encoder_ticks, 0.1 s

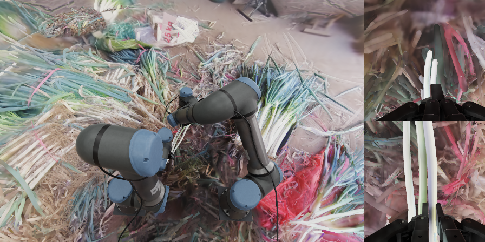R joints -52 -130 -103 -42 100 -117, 516 28 102, -18 9 -98, 44 90 0, 11. L joints -98 -94 -156 -19 95 195, 254 121 155, 4 9 -100, 40 91 10, 1. Camera -196 -19 1244, 55 4 -83, 5 -100 -1
1459,564,876,1572,3191,719,11,929,980,274,1833,3133,4264,1

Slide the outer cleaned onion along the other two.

1461,563,874,1573,3192,721,9,929,980,274,1833,3133,4264,0
